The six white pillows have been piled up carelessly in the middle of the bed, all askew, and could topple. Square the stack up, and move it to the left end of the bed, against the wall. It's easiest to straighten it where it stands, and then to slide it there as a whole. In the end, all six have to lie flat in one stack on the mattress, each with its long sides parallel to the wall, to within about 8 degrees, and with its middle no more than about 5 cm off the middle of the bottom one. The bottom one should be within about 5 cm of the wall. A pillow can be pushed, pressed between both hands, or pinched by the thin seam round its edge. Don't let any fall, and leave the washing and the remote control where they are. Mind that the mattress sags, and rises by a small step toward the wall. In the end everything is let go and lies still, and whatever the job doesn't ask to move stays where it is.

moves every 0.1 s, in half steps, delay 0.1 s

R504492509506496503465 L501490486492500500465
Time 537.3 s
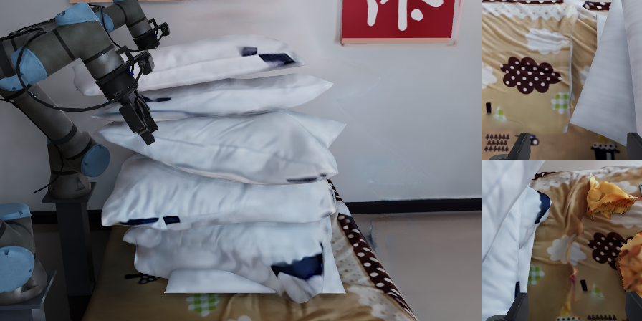C521 R456598537550587504509500400088 L439604723545589503510498400087

R510482520513494509465 L503478472485500501465
R520468534520490514467 L505462452475500501466
R523462541526488515484 L507454444471500502481
R527454548528484516500 L507446432467500502500
R527452550529484518500 L508442428467500502500
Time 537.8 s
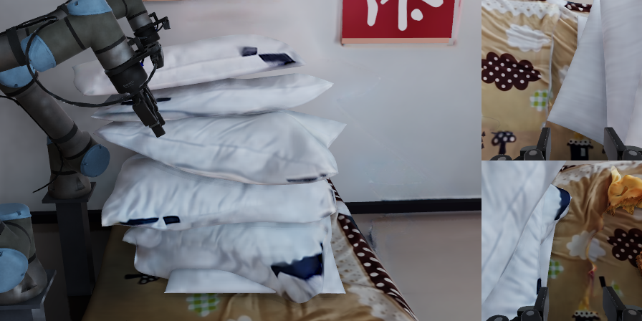C521 R459593543542589519515514402053 L439597715544589489510483402052

R530450555527484518500 L509440424467500502500
R528450552527486518500 L511440425465500501500
R528448554527486518500 L515440425465500501500
R528448552527486518500 L517440426465500501500
R528450554527484518500 L520438427467500504500
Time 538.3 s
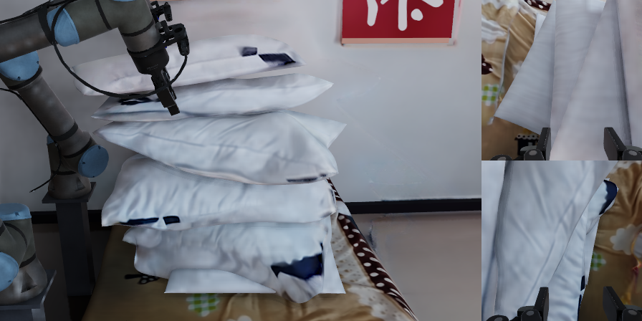C521 R466580557524586544523539411053 L442583696543583464510455411052

R526450554527484518500 L524438427467500504500
R524450554529486518500 L531440435467500502500
R520452553529486518500 L536444440467500502500
R514472543527486518500 L531466457467500502500
R510488534527484518500 L525488468467500504500
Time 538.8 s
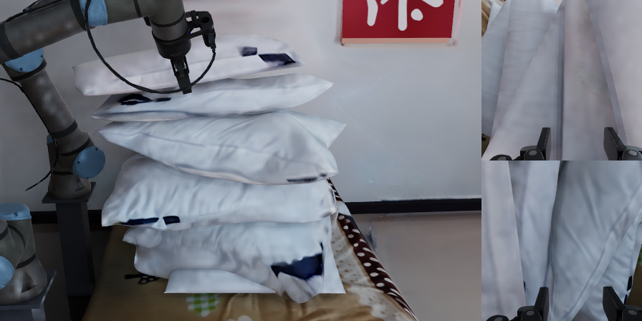C521 R470571568508578563525559423053 L448571683541573445511436424052

R507504528527486518500 L518504479467500502500
R507502526528486516500 L520504480467500502500
R505502517518490510500 L513502486477500502500
R505500515517492509500 L512502488479500502500
R503500517516492511500 L512502490481500502500
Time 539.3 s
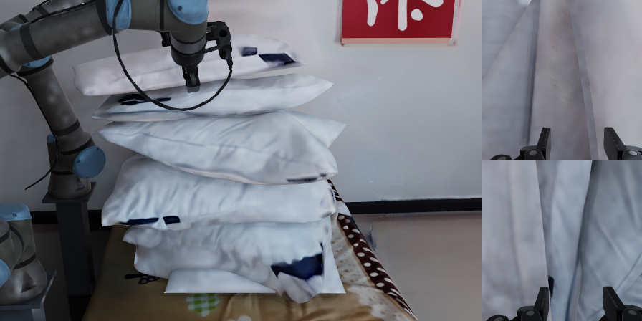C521 R471571573492565576525575439053 L452571678540559430512421440052

R504500519518490512500 L514502489478500500500
R503500517517490509500 L512500490480500500500
R503500515515492509500 L512502490482500500500
R503500515515492509500 L512502490483500503500
R504500513513494509500 L510502490485500501500
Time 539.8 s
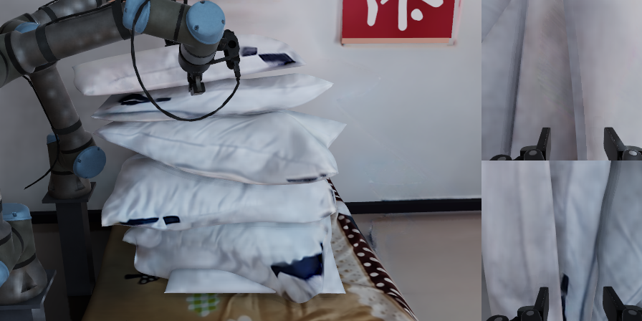C521 R472571578481552583521585451053 L455571676540547421513412454052

R504500511513494507500 L508500491485500501500
R502500509511496506500 L508500491485500501500
R502500509511494506500 L507502493487500502500
R502500509509496506500 L507502493490500500500
R502500509507496505500 L507502495490500500500
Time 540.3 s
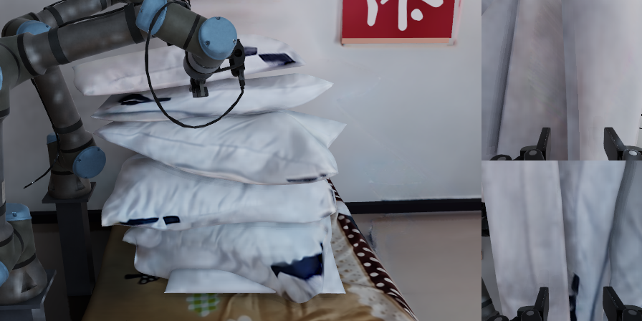C521 R472571580475544586519590460053 L457571674539539417514408463052

R502500509507496503500 L507500495490500500500
R501500506506496503500 L505500495492500500500
R501500504 L505500495
R501500504502498502500 L503502494496500501500
R503500507 L505502497
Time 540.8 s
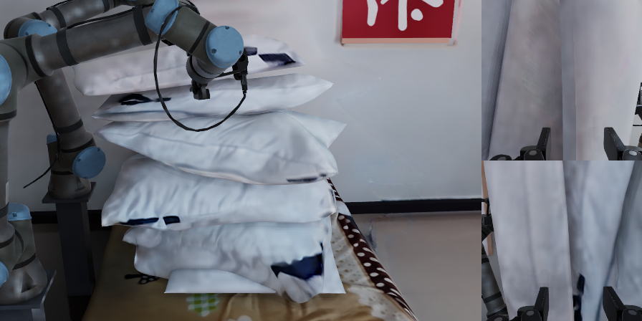C521 R472571581472540587517591464053 L458571673539535415514406468052

R503500507504498503500 L505502497
R501500506 L505500497496500499500
R501500506504498501500 L505500497
R503500507504498501500 L505500497
R503500507 L505502497496500501500
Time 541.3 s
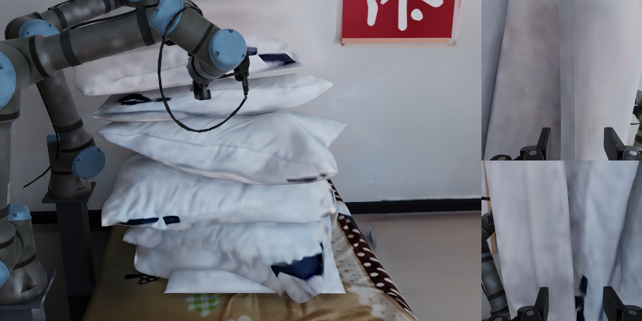C521 R472571582470538588517593466053 L459571672539533414514406470052

R503500507 L505502495
R501500506502500502500 L503502494
R501500504 L503500496
hold
hold
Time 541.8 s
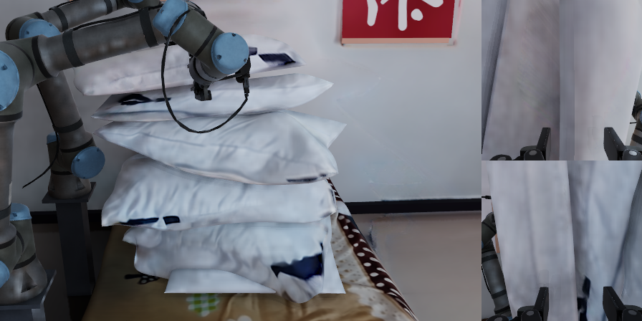C521 R473571583469536588515593467053 L459572671539532413514405472052

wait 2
R496504511 L503502493
R490506522 L507504483498500500500
R486510530502498500500 L510506478
R488504518 L507504485
R490502518 L507502485
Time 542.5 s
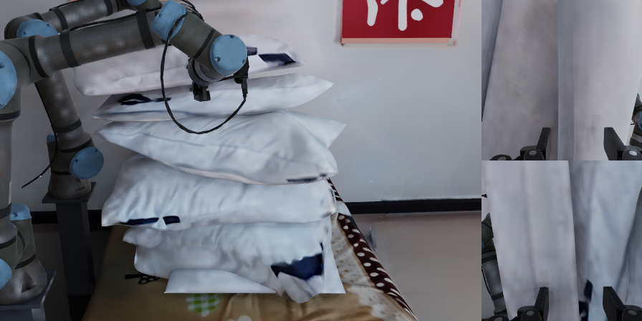C521 R471573587469535588516594468053 L461572669539531413514405473052

R488500522 L505500483
R484500529 L509500477
R488500520 L505500485
R488500518 L505502487
R490500518 L505502487
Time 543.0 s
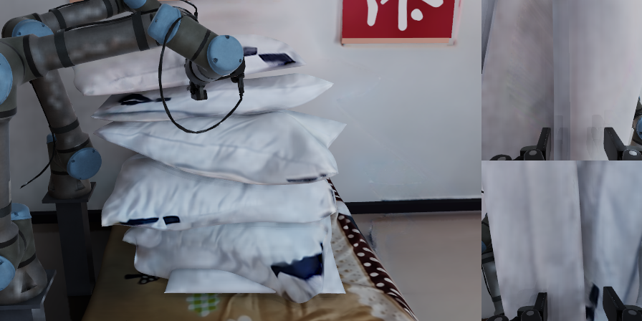C521 R469573592469535588516594468053 L462572665539531413514405473052

R488500520 L507502485
R490498518 L507500485
R491498515 L505500487
R494500511 L502500490
R495500507500500498460 L502500492498498500460
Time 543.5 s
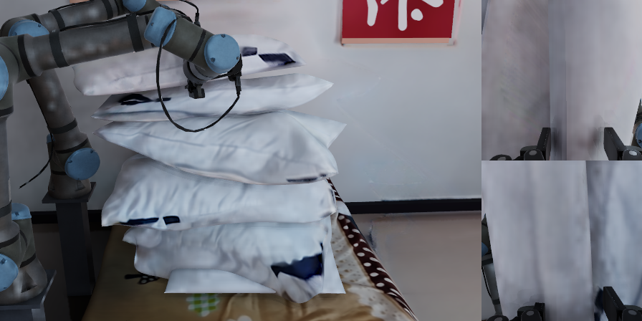C521 R467573596469535588516594468053 L464573662539531413514405473052

R494500509500500498460 L502500492498498500460
R495498507500500500460 L502500492500500500460
R495498503500500500466 L501500496500500500463
R498496500500500500477 L500498498500500500477
R498496500500500500478 L498498500500500500482
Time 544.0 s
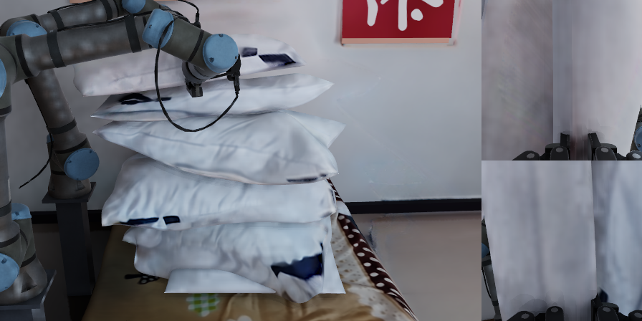C521 R467573597469535588516593468022 L464573661540530413514405473018

R498488500500500500478 L498488500500500500482
R498480500500500500479 L498480500500500500482
R500470500 L500470500
R500470500 L500468500
R500480500 L500480500
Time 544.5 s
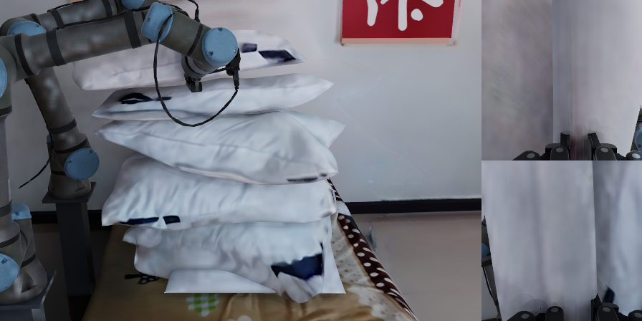C521 R467569597469535588516593468022 L464569661540530413514405473017

R500492500 L500492500
hold
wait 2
R503500505500504500490 L511500504500504500490
R506500509500508500490 L523500509500508500490
R506500511500510500490 L531500510500510500490
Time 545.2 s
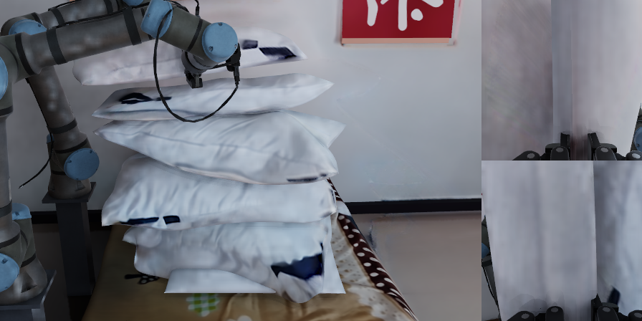C521 R467568598471535589515593468022 L466567662538530413514405473017

R506500511500510500490 L529500510500510500490
R503500507500506500490 L519500506500508500490
R502500509500508500490 L519500506500508500490
R502498509500508500490 L521500506500508500490
R506498511500510500490 L529500508500510500490
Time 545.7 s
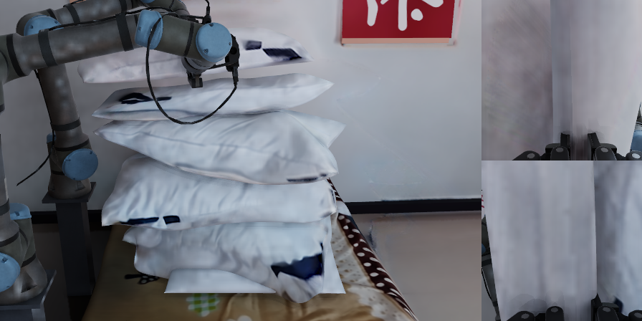C521 R469568600477535591513593467022 L472567664532530410512405472017

R506498511500510500490 L529498508500510500490
R502500509500506500490 L519500506500508500490
R502500509500506500490 L517500505500508500490
R504500511500506500490 L521500506500508500490
R508500514500510500490 L529500508502510500490
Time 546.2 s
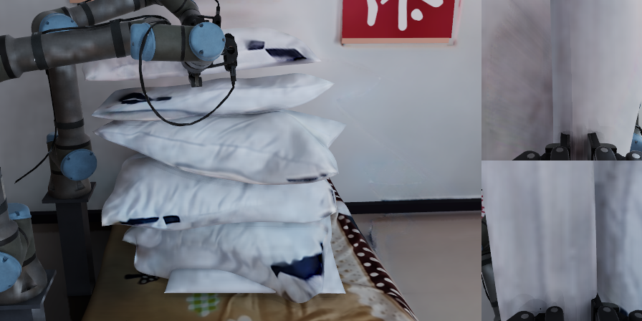C521 R470567602482535592512593466023 L477567666526530408510405472017

R506500513500510500490 L529500508502510500490
R506504513500510500490 L529504508500510500490
R506506513500510500490 L527506505500512500490
R506508513500510500490 L529510506500512500490
R506508513500510500490 L527508505500512500490
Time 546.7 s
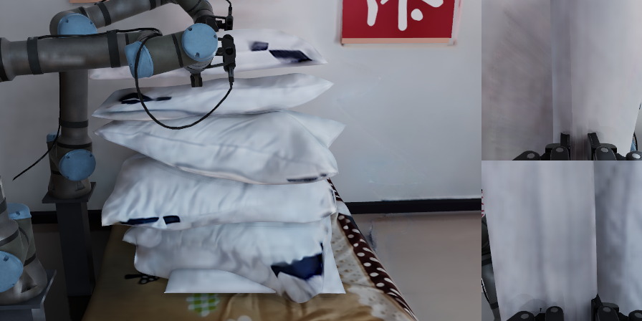C521 R472568605490535593509593465023 L484568668519530407508405471017

R502506511500506500490 L518508503500508500490
R499514506 L510514500
R499524504500502500490 L504524499
R499522504 L502522498
R499514504500502500531 L500514498500502502535
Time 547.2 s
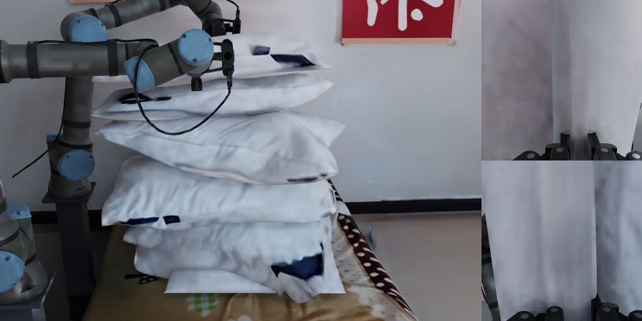C521 R473572606493535593507593465022 L487572669516530406507405470017

R498508502500500500531 L496506497500502502535
R499508494500500500531 L494506509500502500535
R501504484500500500521 L495504524500500500526
R502500478500500500507 L493502533500500500514
R502496480 L495500534
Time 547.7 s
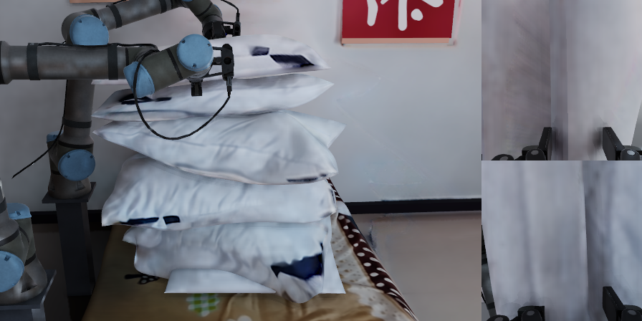C521 R473573604493535593507593465053 L487573672515530406507405470052

R502498480 L493502533
R502498480 L495502534
R504498478 L493504533
R504498480 L495502534
R504500478 L492506531500496498500
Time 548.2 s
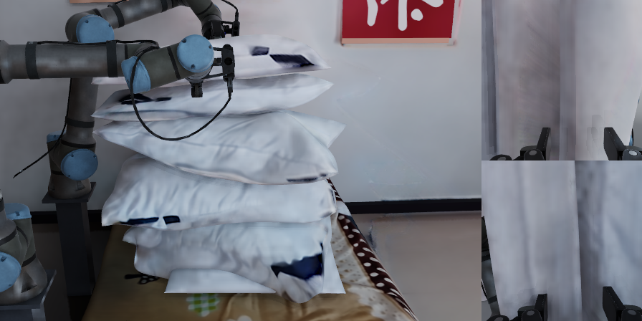C521 R473573600493535593507593465053 L485573678515530406507405470052

R504500480500502500500 L490508531
R504500478 L484510529500494498500
R504500480502504500500 L486506528
R502500480 L480508520500494498500
R502502480502504498500 L477510514501492496500
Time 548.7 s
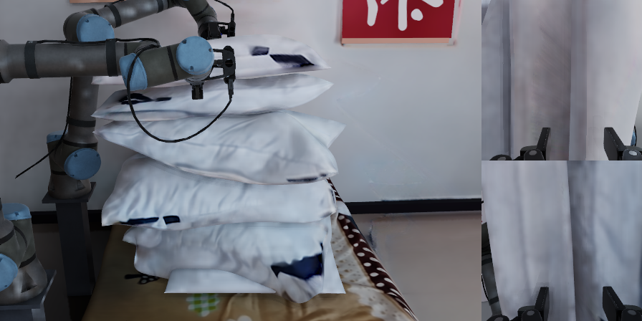C521 R475573596495534594507594466053 L483575685519530407507405470052

R502502480 L469514510501490496500
R502502480502504498500 L474512509503492496500
R503506484502504498500 L472514507503492496500
R503512486 L473514505503490496500
R500514488502504498500 L469514502501488496500
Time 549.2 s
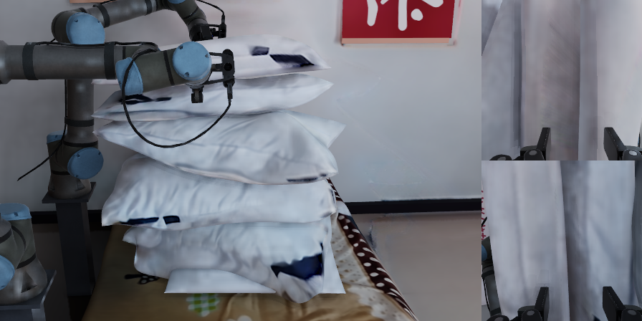C521 R475575592498533594507594467053 L477578687526531409506405470052

R500514488502504498500 L471512502501488496500
R499516494502506498500 L471514501501488496500
R500518498502506498500 L471514501501488496500
R498520500502506498500 L472514499501488496500
R500518502 L471512501503490496500
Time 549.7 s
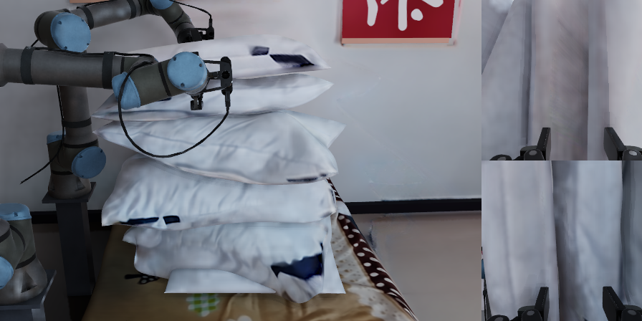C521 R476578591502532595507595468053 L470581687535530412506405470052

R498518502502504498500 L471514501503490496500
R499518504502504498500 L471514501503488496500
R499522504502506498500 L470516498501488496500
R499518504 L472512499501488496500
R499522504502506500500 L472512499501490496500
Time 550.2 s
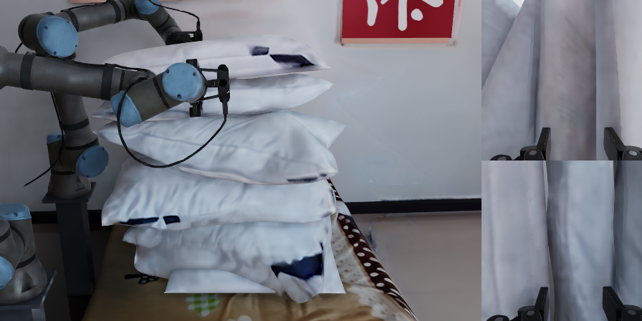C521 R476582592505530595507595470053 L464585686543531415506405469052

R499520504 L472514499501490496500
R499522506502506498500 L472514499501490496500
R499520506 L474514499501490496500
R499516504 L484508499502494498500
R500514502 L484508499502496498500
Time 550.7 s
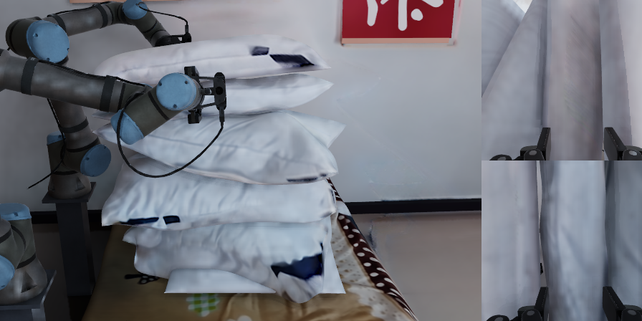C521 R475586593508529595507595471053 L459587686550530419506405469052

R500514502500502500500 L484508499500496498500
R500516502 L478512498
R501514504 L482510499500496498500
R502514502500502500500 L482508499
R499512504 L484508499500496498500
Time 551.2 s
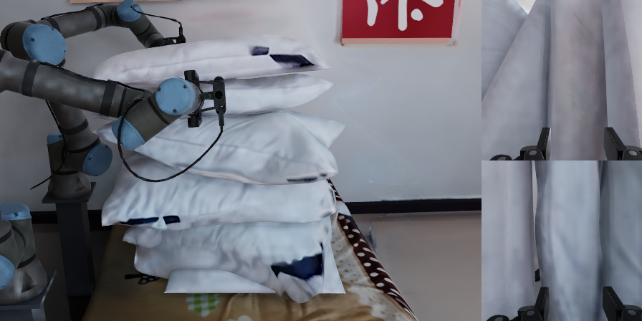C521 R476589593509528595508595471053 L455589686553530421505405468052

R500510502 L486508499
R500510502 L488506500
R500510500 L490504500500498500500
R500510502 L490506500
R500508502502502500500 L490506498
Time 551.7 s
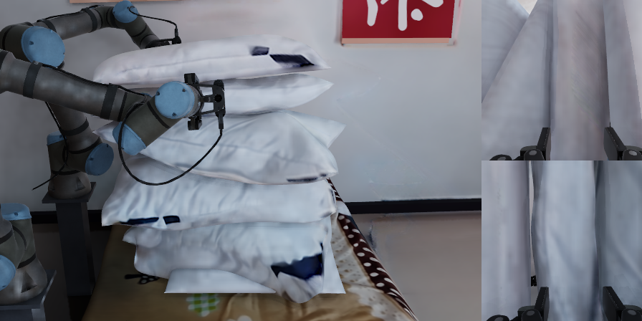C521 R475590594510528595507595471053 L452590685554529421505405468052

R500508502 L490506498
R500508500 L490504498
R500506500 L492504500
R500506502 L494504501
R498506502 L494504501500498500500
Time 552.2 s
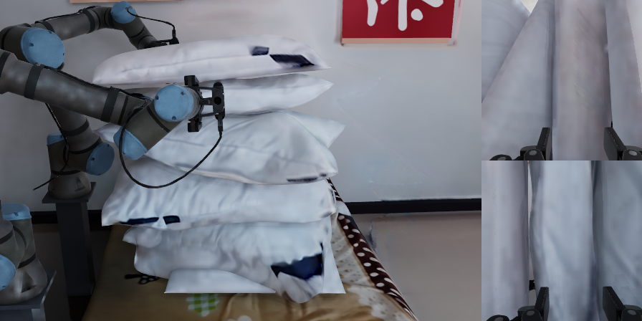C521 R476591594511527596507596472053 L450591685554529421505405468052

R498506502 L494504499
R500506500 L494504499
R500506500 L494504499
R500506500 L494504501
R500506500 L494502499
